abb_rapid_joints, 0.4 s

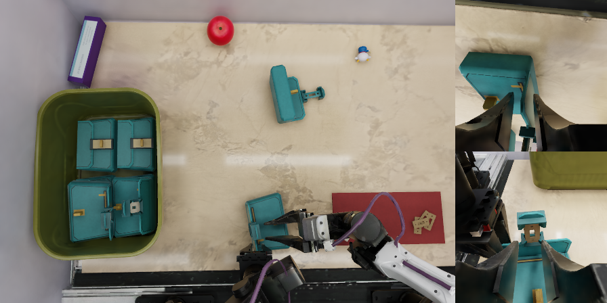R joints 43 105 36 62 -51 -4, 206 73 128, -9 99 -7, 100 9 -3, 30. L joints -60 76 43 -46 1 118, 153 98 68, 7 -16 -99, -3 99 -16, 19. Camera 307 199 870, 12 -4 -99, -1 -100 4
T_ROB_R: MoveAbsJ [43.5,104.8,36.2,62.1,-51.4,-4.0], vmax, fine, tool0;
T_ROB_R: g_MoveTo 30.3;
T_ROB_L: MoveAbsJ [-59.9,76.5,43.2,-46.4,0.8,117.8], vmax, fine, tool0;
T_ROB_L: g_MoveTo 19.3;

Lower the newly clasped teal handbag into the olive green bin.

T_ROB_R: MoveAbsJ [38.3,99.5,30.8,60.4,-56.3,-6.5], vmax, fine, tool0;
T_ROB_R: g_MoveTo 29.6;
T_ROB_L: MoveAbsJ [-54.8,77.8,45.0,-54.5,8.3,114.6], vmax, fine, tool0;
T_ROB_L: g_MoveTo 18.9;
